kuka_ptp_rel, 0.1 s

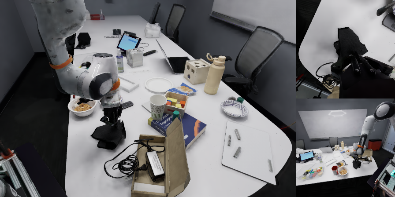R joints 19 27 -2 -142 -2 171 98, 434 135 73, 0 -2 -100, 98 19 0, 9. Camera 125 -336 634, 61 53 -59, 67 -74 3

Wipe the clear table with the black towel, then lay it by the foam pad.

PTP_REL {A1 -0.07, A2 0.53, A3 0.00, A4 0.56, A5 0.00, A6 -0.03, A7 -0.07}
GRIP(0.0)
